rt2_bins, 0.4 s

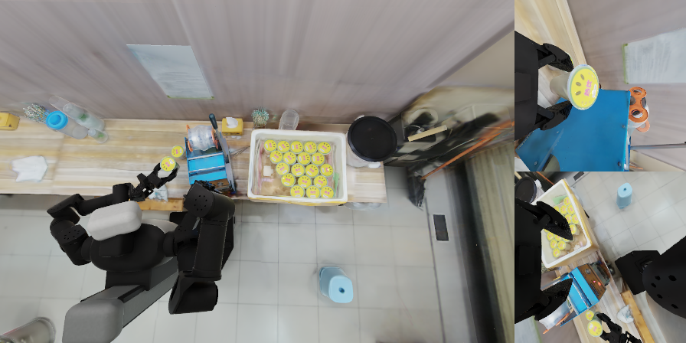R 201 -354 550, 12 -7 -99, 49 87 0, 92. L 428 -14 247, 75 -56 -35, -60 -80 0, 69. Camera 90 -529 1456, 22 0 -98, -5 -100 -1

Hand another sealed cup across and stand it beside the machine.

0 128 128 128 128 128 128 0 136 136 93 128 129 153 108
